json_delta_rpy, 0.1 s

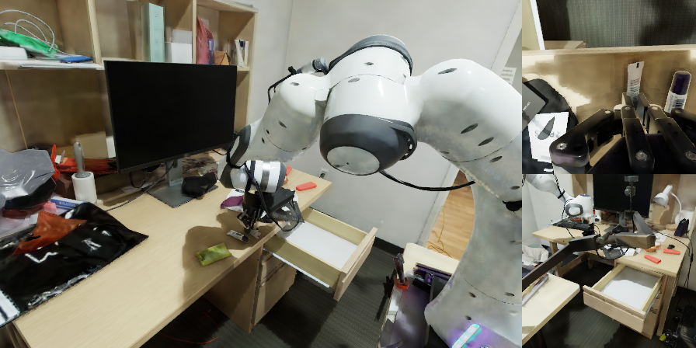R 601 -84 14, 9 -1 -100, 7 100 -1, 12. Camera 178 585 590, 47 -78 -42, -83 -55 10

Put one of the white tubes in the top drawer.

{"arm": {"position": {"x": -2.5, "y": -0.8, "z": 17.0}, "rotation": {"roll": 0.0, "pitch": 0.1, "yaw": 0.0}, "grip": 0.00}}
